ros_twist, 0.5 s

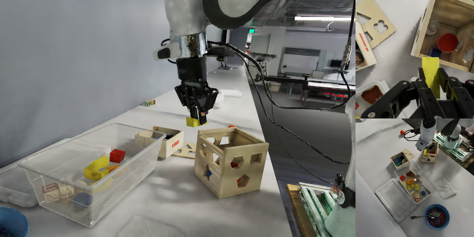R 451 32 190, -19 -17 -97, -83 55 6, 28. Camera 365 607 357, 23 -93 -29, -96 -26 8

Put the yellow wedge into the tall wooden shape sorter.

twist: {linear: {x: -0.089, y: -0.016, z: 0.006}, angular: {x: -0.18, y: 0.09, z: 0.58}}
gripper: {position: 0.000}
